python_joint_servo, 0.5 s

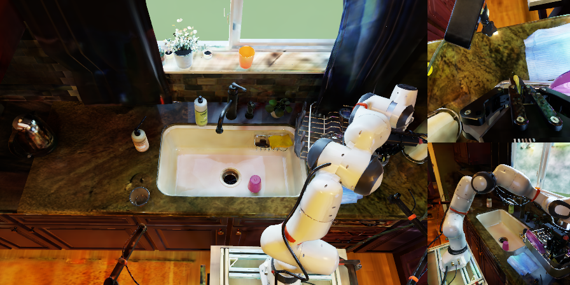R joints -17 27 -25 -93 -6 103 -33, 435 -425 181, -37 -7 -93, 10 99 -11, 8. Camera -267 269 1423, 52 3 -86, 5 -100 0
arm.servo_j([-0.294, 0.465, -0.440, -1.621, -0.098, 1.803, -0.576])
arm.gripper.move(0.008)

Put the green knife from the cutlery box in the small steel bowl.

arm.servo_j([-0.278, 0.145, -0.459, -1.786, -0.214, 1.683, -0.584])
arm.gripper.move(0.000)
